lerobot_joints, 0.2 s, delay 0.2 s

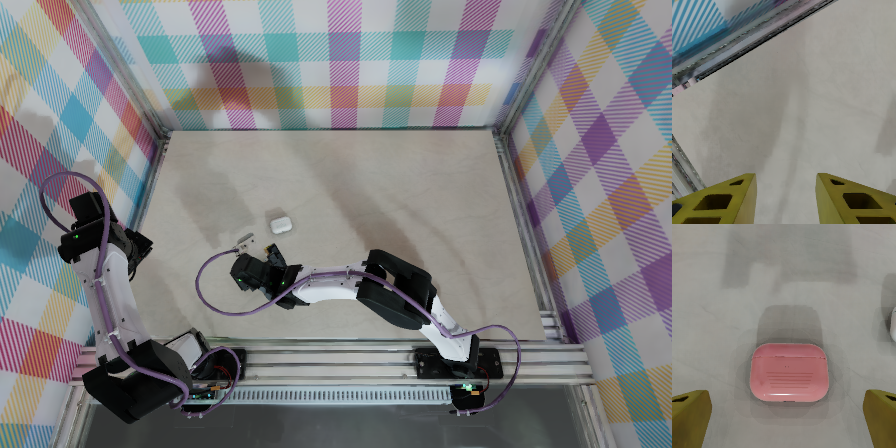R joints 72 125 83 -1 28 22, 248 202 64, 65 47 -60, 60 -80 2, 75. L joints 30 63 63 -67 -7 -27, 197 442 192, 28 30 -91, 85 -53 8, 29. Camera -150 -24 942, 50 1 -87, 0 -100 -1
{"right_j1.pos": 72.1, "right_j2.pos": 125.2, "right_j3.pos": 83.4, "right_j4.pos": -0.6, "right_j5.pos": 27.7, "right_j6.pos": 22.2, "right_grip.pos": 81, "left_j1.pos": 30.0, "left_j2.pos": 62.6, "left_j3.pos": 63.4, "left_j4.pos": -67.1, "left_j5.pos": -6.7, "left_j6.pos": -26.9, "left_grip.pos": 31}

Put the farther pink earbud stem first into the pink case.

{"right_j1.pos": 72.0, "right_j2.pos": 123.3, "right_j3.pos": 84.2, "right_j4.pos": -2.3, "right_j5.pos": 28.3, "right_j6.pos": 22.9, "right_grip.pos": 82, "left_j1.pos": 30.0, "left_j2.pos": 62.6, "left_j3.pos": 63.4, "left_j4.pos": -67.1, "left_j5.pos": -6.7, "left_j6.pos": -26.9, "left_grip.pos": 31}
